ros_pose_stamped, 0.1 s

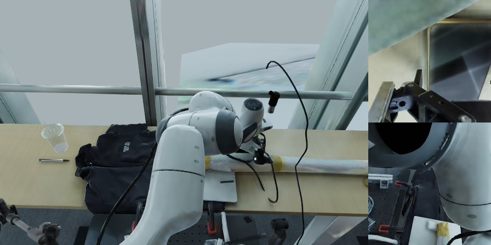R 700 -301 9, 22 -12 -97, 48 88 0, 89. Camera -135 -38 978, 71 4 -70, 5 -100 0
pose: {position: {x: 0.7001, y: -0.3006, z: 0.0088}, orientation: {x: 0.245, y: 0.961, z: -0.030, w: 0.121}}
gripper: {position: 0.0890}

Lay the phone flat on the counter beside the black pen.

pose: {position: {x: 0.7065, y: -0.3030, z: 0.0055}, orientation: {x: 0.254, y: 0.958, z: -0.034, w: 0.131}}
